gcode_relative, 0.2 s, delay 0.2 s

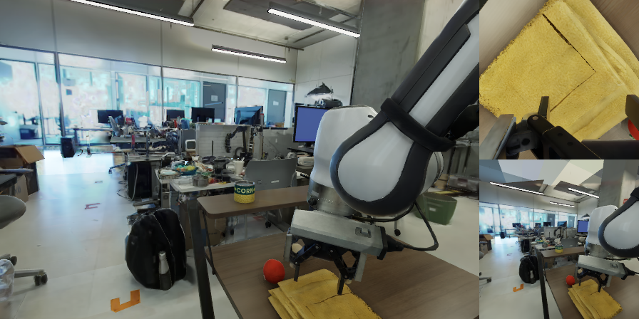R 585 222 65, 6 1 -100, 68 73 5, 78. Camera 272 541 385, 90 -40 -18, -40 -92 4

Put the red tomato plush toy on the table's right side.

G91 G1 X15.0 Y3.4 Z-0.6 A-0.1 B-0.2 C1.4 S89.0
